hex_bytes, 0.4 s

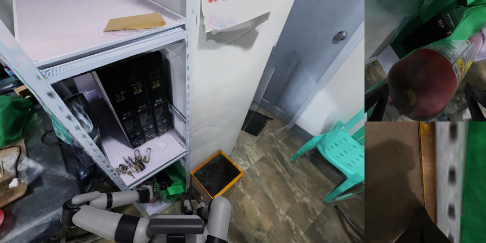R 50 1363 469, 26 21 94, -96 -2 27, 0. L -213 1056 392, -2 82 58, -3 57 -82, 89. Camera 1579, -1 76 64, 100 2 0

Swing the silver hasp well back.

7DF83086F7F780C810FFF800800800800800800029
